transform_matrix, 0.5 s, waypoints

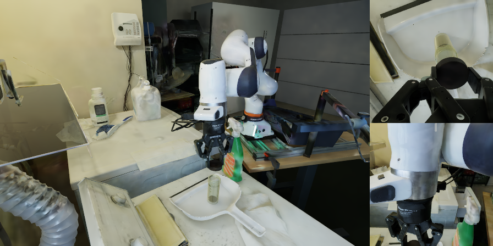R 439 604 84, -3 17 -99, -99 -15 0, 50. Camera 618 1159 482, -12 -91 -39, -99 14 -1
matrix: 0.151 -0.988 -0.026 0.439 -0.974 -0.153 0.168 0.604 -0.170 -0.001 -0.985 0.084; gripper: 0.050

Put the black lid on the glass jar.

matrix: 0.162 -0.986 -0.023 0.439 -0.972 -0.164 0.166 0.607 -0.167 -0.005 -0.986 0.080; gripper: 0.010
